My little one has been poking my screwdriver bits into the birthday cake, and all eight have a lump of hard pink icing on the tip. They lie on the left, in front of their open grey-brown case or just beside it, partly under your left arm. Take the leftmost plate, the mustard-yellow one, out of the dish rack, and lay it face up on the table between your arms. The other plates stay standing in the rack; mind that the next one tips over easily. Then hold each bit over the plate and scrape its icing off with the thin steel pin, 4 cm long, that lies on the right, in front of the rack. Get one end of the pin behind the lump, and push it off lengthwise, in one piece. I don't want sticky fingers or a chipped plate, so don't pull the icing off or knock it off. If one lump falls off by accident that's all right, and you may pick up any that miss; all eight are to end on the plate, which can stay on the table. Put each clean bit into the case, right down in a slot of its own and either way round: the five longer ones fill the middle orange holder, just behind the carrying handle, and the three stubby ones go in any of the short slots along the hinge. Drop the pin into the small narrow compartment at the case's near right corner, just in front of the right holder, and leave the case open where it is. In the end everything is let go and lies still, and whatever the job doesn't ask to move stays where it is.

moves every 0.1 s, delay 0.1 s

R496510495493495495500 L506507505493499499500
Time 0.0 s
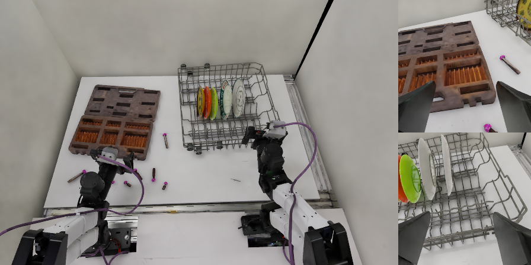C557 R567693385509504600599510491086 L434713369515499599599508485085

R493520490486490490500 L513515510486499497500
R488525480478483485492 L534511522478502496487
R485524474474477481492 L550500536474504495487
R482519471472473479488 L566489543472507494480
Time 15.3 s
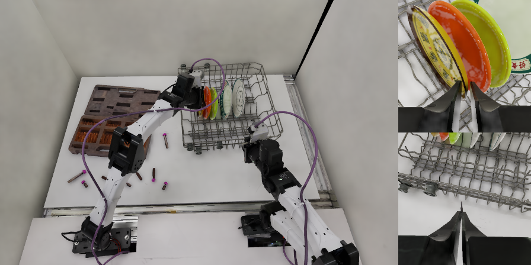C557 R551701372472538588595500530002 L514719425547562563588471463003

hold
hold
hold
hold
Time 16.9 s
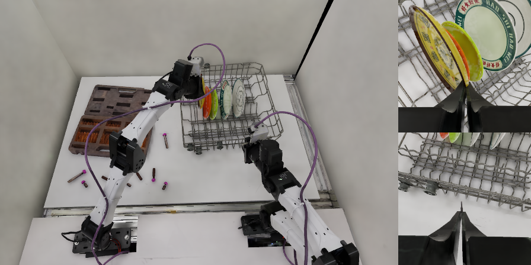C557 R551702372473539588595500530002 L514693424550556566587469461003

L489505486495501507498
L490519491494500507498
L493513495497500506498
L495510498498500504498
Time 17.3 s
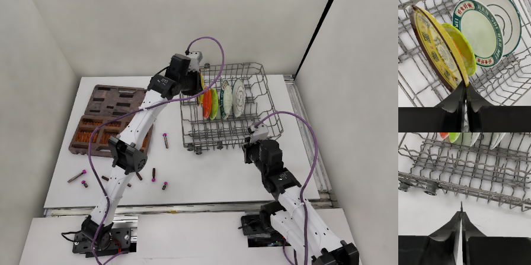C557 R551702372473539588595500530002 L512692420549560564587470462003

L495506499499500504498
L495499500
L497495501
L498494501
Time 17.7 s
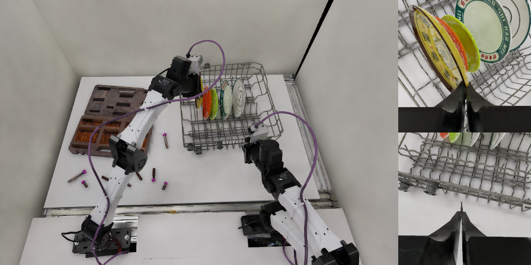C557 R551702372473539588595500530002 L511696419547563562588472462003

L499493502
L500493502
L500497502
hold
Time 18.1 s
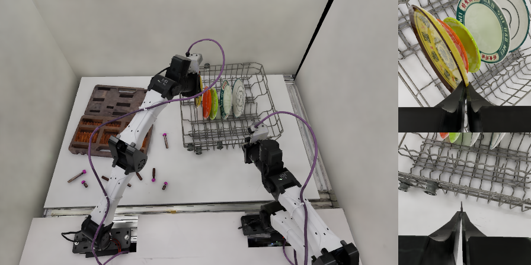C557 R551702372473539588595500530002 L511694420547562563588473462003

L500504501
L501505500
L501505500
L501505501
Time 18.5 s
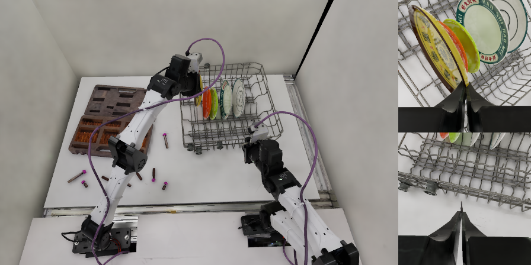C557 R551702372473539588595500530002 L511693420547561564588473462003

L501505501
L501505501
L501505501
L501505501
L501505501
L501504501
L500502501
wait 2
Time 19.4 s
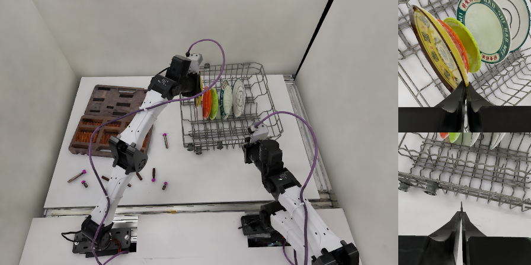C557 R551702372473539588595500530002 L511694420546562563588473462003

hold
L499494495501500499498
L497488492500501500498
L496489491502500499498
L489480477504501500498
L482470463506502501498
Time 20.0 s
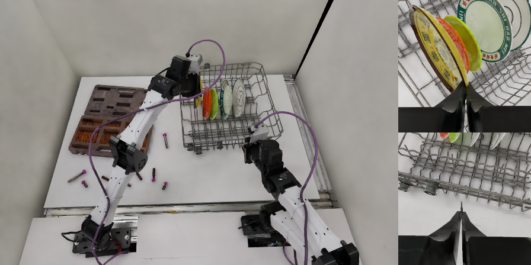C557 R551702372473539588595500530002 L510697419545565561589473463003

L478454452515507503498
L485430458529513503498
L489445455535521510498
L488473447534526519498
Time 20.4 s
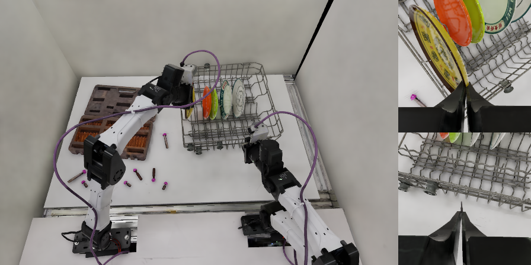C557 R551702372473539588595500530002 L500690401545564562587484453003

L486496444531528525498
L483505443529528527498
L481505443529527527498
L480501442529527526498
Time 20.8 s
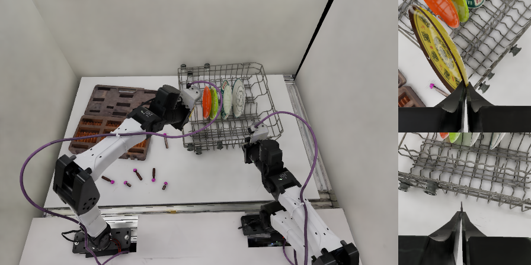C557 R551702372473539588595500530002 L493694382548562562569517430003

L481500443530527526498
L482502445530526526498
L484510449529525526498
L485517452529525526498
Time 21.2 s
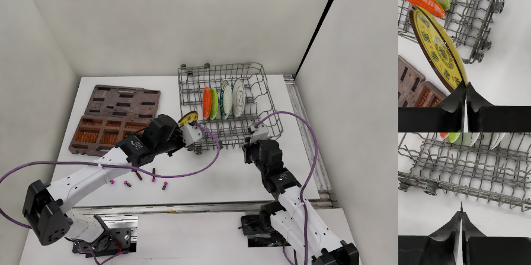C557 R551702372473539588595500530002 L488694364552558562539549422003

L489524457529524526498
L492528461529524525498
L499536467529524524498
L503542472528523524498
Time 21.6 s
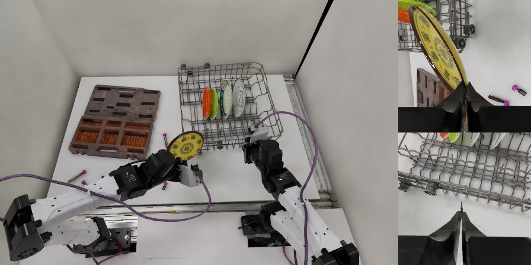C557 R551702372473539588595500530002 L486701351555557560506570429003

L506549476527522522498
L508551478527522521498
L506550484522517516498
L504546489517513511498
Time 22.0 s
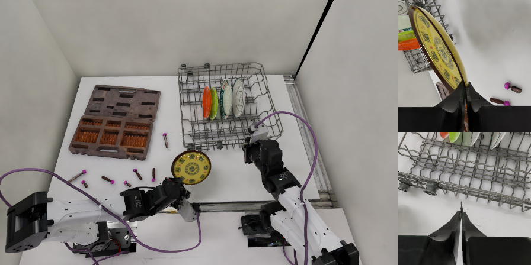C557 R551702372473539588595500530002 L488719341557559557465580451003

L502535496511506504498
L501528500506503500498
L499521501504500498498
L497519501502499498498
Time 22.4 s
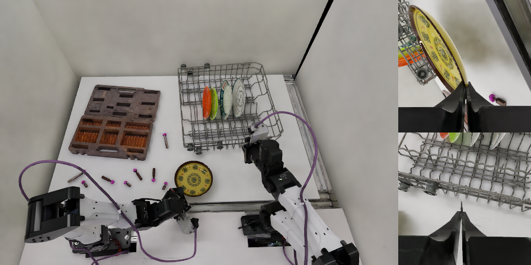C557 R551702372473539588595500530002 L489730340557560556457580458003

L494514501
L492511500501499500498
L492506500
L492505500
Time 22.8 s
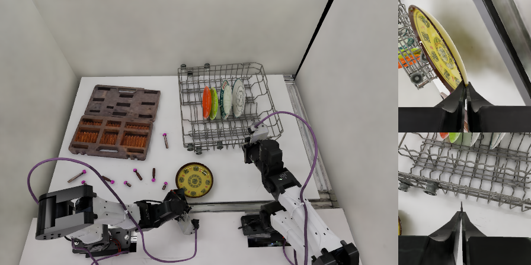C557 R551702372473539588595500530002 L490733340558559557458581459003

L491506500
L491507499
L490507499
L491506499
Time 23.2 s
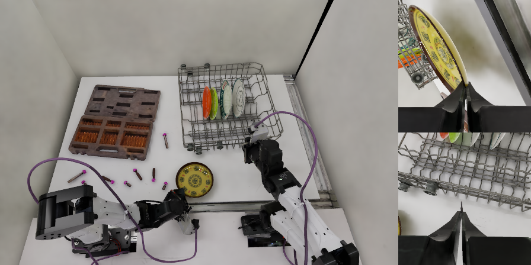C557 R551702372473539588595500530002 L489733340558559557459581459003

L494503500
L498500501
hold
hold
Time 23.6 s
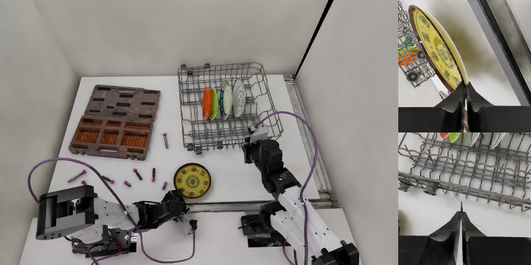C557 R551702372473539588595500530002 L488735340557559557458581459003

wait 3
L500504500
L501507500501501499498
L501510500
L501510501
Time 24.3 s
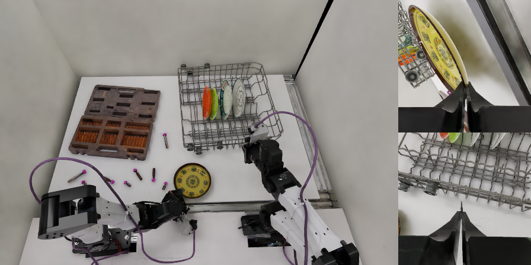C557 R551702372473539588595500530002 L487736340557559558458581459003

L503504501
L505501501
L504502501
L503504501500500499498
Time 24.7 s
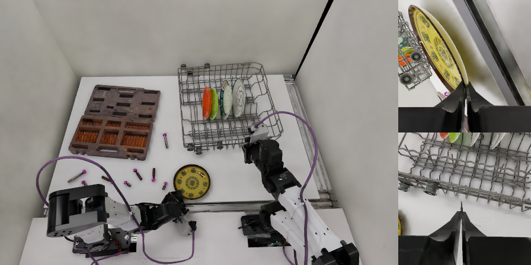C557 R551702372473539588595500530002 L487739340557558558458581459003

L502506501
L502504500
L501504500500500501498
L500504499
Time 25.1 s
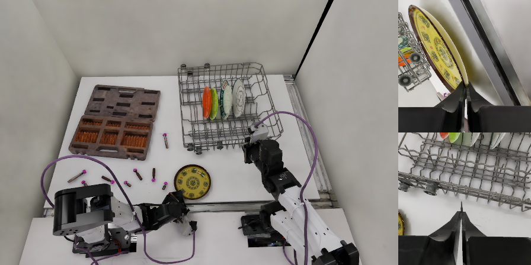C557 R551702372472539588595500530002 L488740341557558558459582460003

L499504499
L499504499
L499504499
L499503498
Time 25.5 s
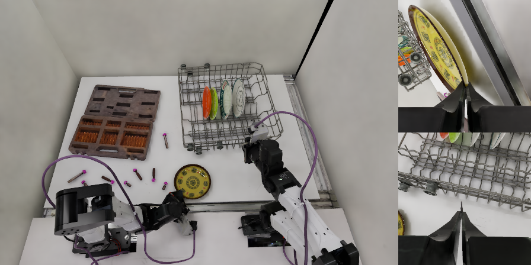C557 R551702372472539588595500530002 L488740341557557559459582460003

L499504498
L499503498
L499503499
L499503499
L499503499
L499503499
L499503499
L499503499
L499503499
L499503499
L499503499
L499503499
L499502499
L498502499
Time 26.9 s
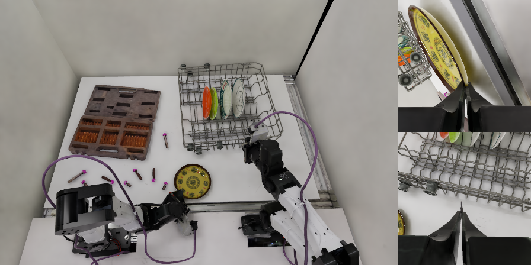C557 R551702372472539588595500530002 L488740341557557559459582460003

L498502499
L498502499
L498502499
L498502499
L498502499
L498502499
L498505499
L498507499
L498507499
L498507499
L497506498
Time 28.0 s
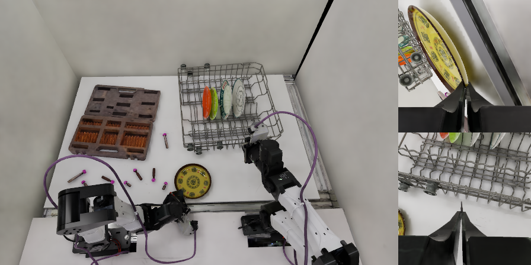C557 R551702372472539588595500530002 L488740341557557560459582461003

L497507498
L497507498
L497506497
L497506497
L497506497
L500500500500500500498
L502494503503500499498
L501497502501500499516
L500500500500500500516
L500499500500500500514
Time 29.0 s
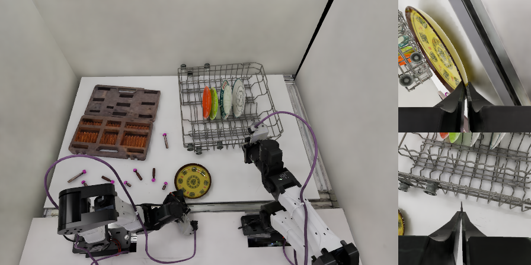C557 R551702372472539588595500530002 L488740341556557560458582461010

L500498499
L500498499
L501498500
L495498497499499500500
L489498495499498501500
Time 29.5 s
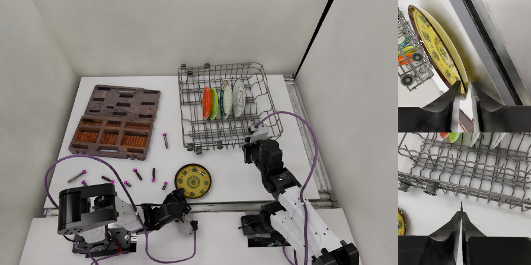C557 R551702372472539588595500530002 L488740341556557560458582462016

L482493490498497502510
L477490486498497503510
L475478485499496502511
L477467486499495500505
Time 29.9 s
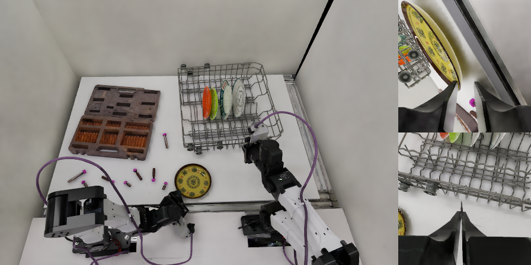C557 R551702372472539588595500530002 L482738337553563557451578460027

L482454496498486492500
L485448504497477485500
L490455513493465480500
L493464516491457476500
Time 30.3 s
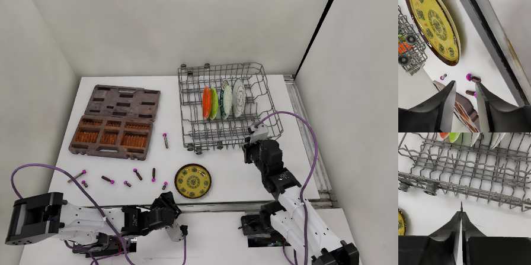C557 R551702372472539588595500530002 L476730334549564559457577452029

L492474518488451474500
L490479520487447472500
L491482521485444471500
L494484520485444469500
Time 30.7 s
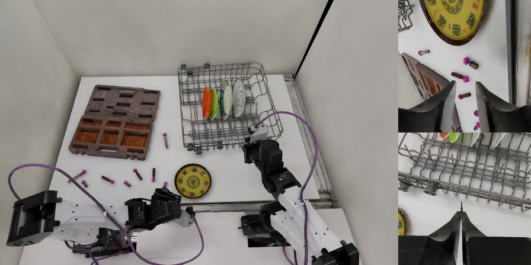C557 R551702372472539588595500530002 L471727334531568566492571431029

R490504492500493500499 L496485519485444469500
R480507483499485499499 L496487519485444470500
R461509471501472500499 L498487519485444470500
R446513460502462500499 L500488519486445471500
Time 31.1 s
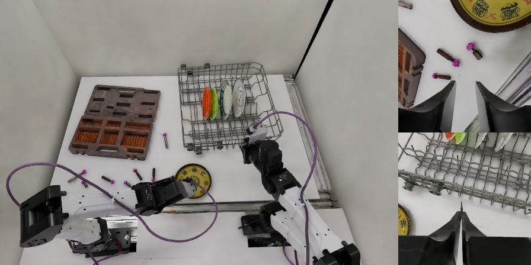C557 R547699370464536586592500539002 L465727335505577563549553431029

R437525454501457499499 L501489520486446471500
R434533453500456498499 L502490521487447472500
R443538460499465498499 L502492524488449472500
R452539466498474499499 L504493526489451473500
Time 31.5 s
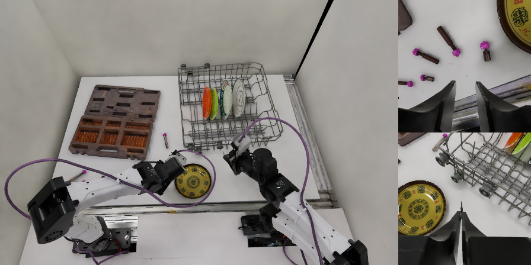C557 R530703358435534568572499569002 L463727336491587549583534456029

R465538471499485500499 L505496532492456474500
R473534475500492502499 L507498538496461476500
R482530479500498502499 L505504541501473481500
R488528484 L502510542504484486500
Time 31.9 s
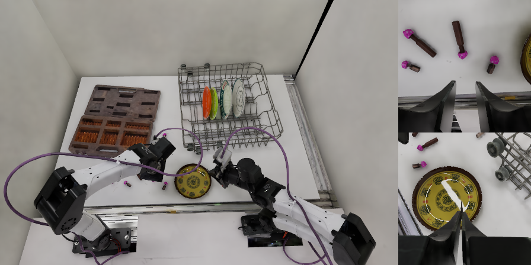C557 R517714347422536551554500584002 L462730339487594530599516494029

R493525488499503501499 L502512540508492490506
R497524490499504500499 L501513539510497492506
R501519493499503499499 L502508532511498494505
R502516494499501498499 L501503526510499496500
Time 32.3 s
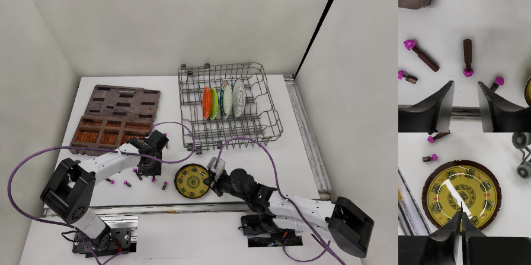C557 R513721341421537548552500585002 L460736345488596525599511505035

R505513497 L504497523510499497500
R506512498 L505495522510500497500
R507513498498502498499 L505495521510500497500
R507513498498502498499 L505494521510500497500
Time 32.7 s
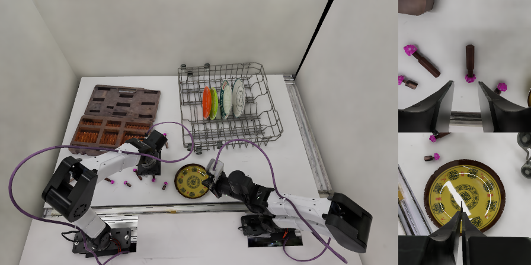C557 R512722341421537548552500585002 L460737345488596525599510506035

R507513497498501498499 L505494521510500497500
R507514497498501497499 L505494521510500497500
R507513497498501497499 L504494520509500497500
R504508499 L503495517508500498500
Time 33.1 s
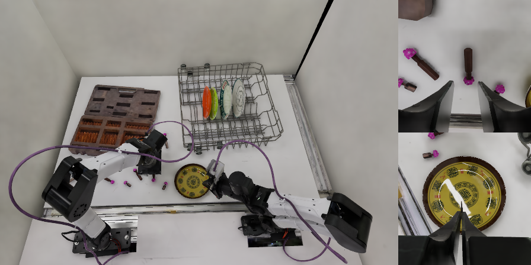C557 R513724340421538549553500585002 L461737348490595528599509506035

R502504499 L502495512507500498500
L502496508505500499500
L501497503
L501496501
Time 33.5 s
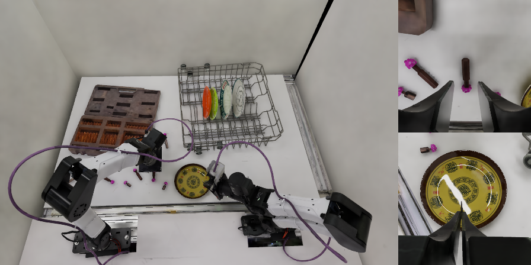C557 R514725340422539549553500585002 L461737351491594533600507507035

L501497500
L500498499
hold
hold
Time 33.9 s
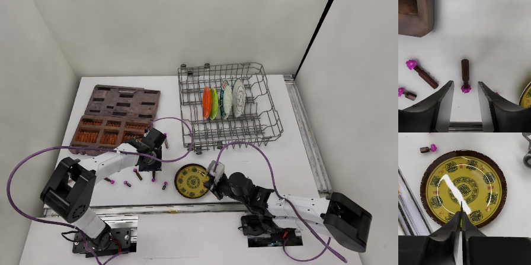C557 R514725340422539549553500585002 L461736351491594534600507507035

L500501498
hold
L500501498
hold
L501508499499499500500
L501513500500498500500
L502517501500497500500
L503517503500496499500
L503517504500497499500
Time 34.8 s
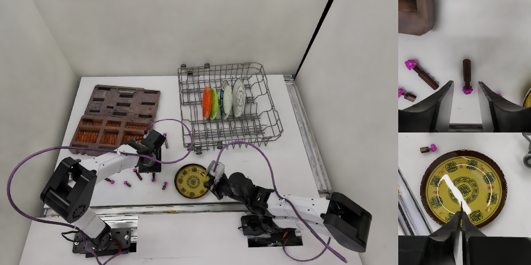C557 R514725340422539549553500585002 L461739351491594534599507507035

L502516502
L501515501499499500500
L502514501
L502513502
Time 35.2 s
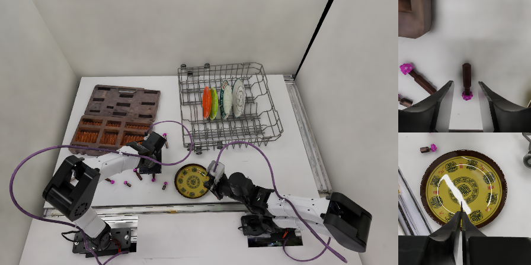C557 R514725340422539549553500585002 L461741351491594534599507507035

L502512501
L501511500
L501510500
L501509500
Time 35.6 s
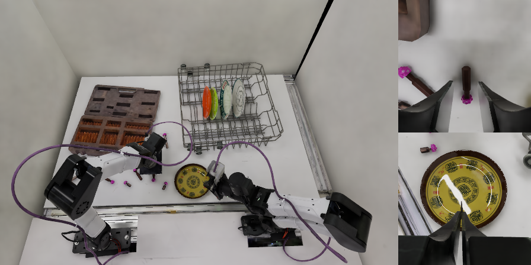C557 R514725340422539549553500585002 L461743351491594534599507507035

L501508500
L501507500
L501507500
L501506500
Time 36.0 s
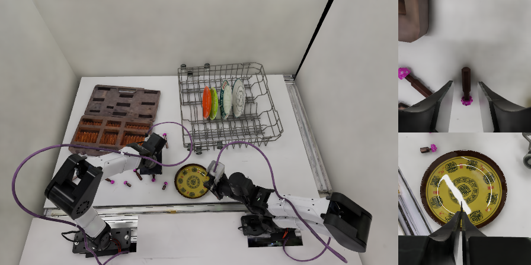C557 R514725340422539549553500585002 L461744351491594534599507507035

L501504500
L501503500
L501503500
L501503500
L500501500499498500465
L500499499498498500464
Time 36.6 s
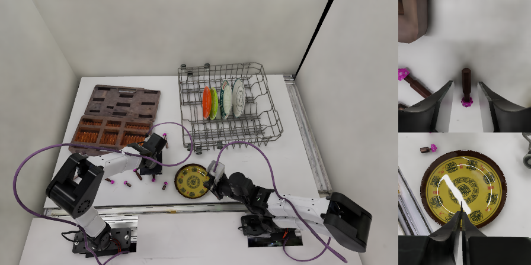C557 R514725340422539549553500585002 L461744351491594534599507508029

L500500499498499501478
L500500499498499501490
L498491493496500501490
L496482488494501502490
L501462488493503500490
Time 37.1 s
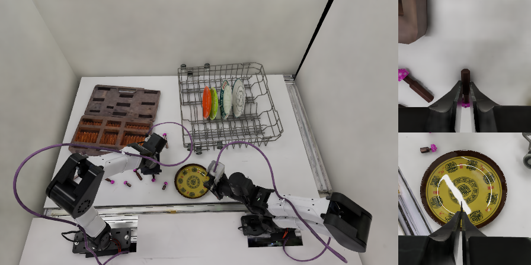C557 R514725340422539549553500585002 L461744350491594533599507508011

L509441490494506497490
L533433499497514487490
L552437501497522479490
L570452497496532472490
